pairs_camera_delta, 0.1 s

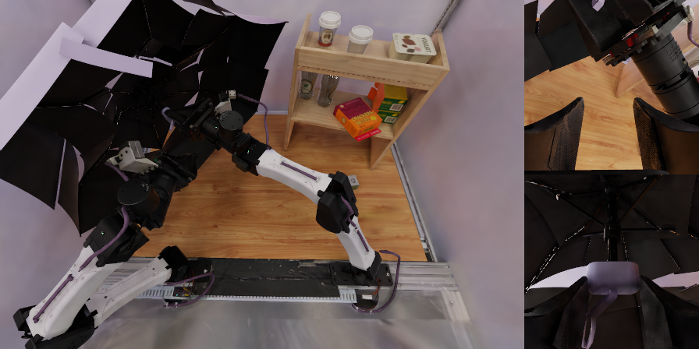R -243 -160 639, -81 -57 14, -3 29 96, 48. L -199 -42 602, 6 -82 57, 80 -30 -52, 47. Camera 855, -1 -51 -86

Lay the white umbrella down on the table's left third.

R: position x=+28 y=-23 z=-6 rotation rx=+10.7 ry=+6.4 rz=+4.4 grip=-42 | L: position x=+2 y=+22 z=+21 rotation rx=-7.8 ry=-10.9 rz=+11.9 grip=+1
